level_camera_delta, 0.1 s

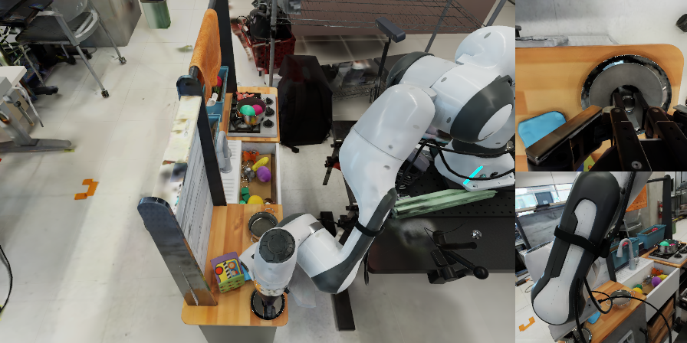R 42 872 263, 0 100 1, -3 1 -100, 18. Camera 895, 1 77 64, 100 -1 0

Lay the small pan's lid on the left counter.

R501500498499500499483
